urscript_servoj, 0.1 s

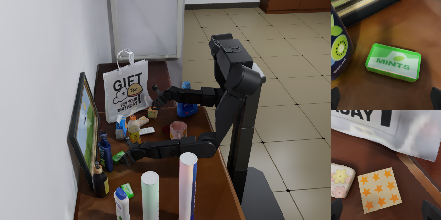R joints 5 2 -5 -101 2 -31 57, 365 -329 96, 52 -39 -76, -58 -81 1, 87. L joints 26 -8 -17 55 8 -25 -26, 566 105 57, 65 -44 -62, -57 -82 -1, 99. Camera 487 1509 1312, -8 -82 -56, -100 10 0
servoj([0.0807, 0.0283, -0.0888, -1.7568, 0.0435, -0.5464, 0.9986]) # right
rq_move(32) # right
servoj([0.4593, -0.1355, -0.2880, 0.9544, 0.1391, -0.4425, -0.4475]) # left
rq_move(3) # left

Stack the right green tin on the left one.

servoj([0.0869, 0.0328, -0.0876, -1.7622, 0.0321, -0.5410, 0.9988]) # right
servoj([0.4647, -0.1207, -0.2957, 0.9517, 0.1395, -0.4462, -0.4449]) # left
